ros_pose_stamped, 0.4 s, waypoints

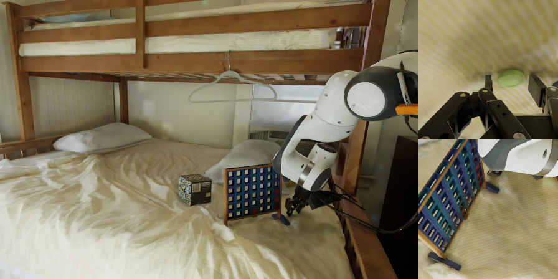R 590 -320 121, 34 -20 -92, 33 94 -9, 47. Camera 193 593 609, 70 -68 -20, -69 -72 4
pose: {position: {x: 0.5896, y: -0.3198, z: 0.1211}, orientation: {x: 0.155, y: 0.967, z: -0.075, w: 0.189}}
gripper: {position: 0.0472}

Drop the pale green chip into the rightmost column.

pose: {position: {x: 0.5884, y: -0.3197, z: 0.1210}, orientation: {x: 0.156, y: 0.967, z: -0.075, w: 0.189}}
gripper: {position: 0.0425}
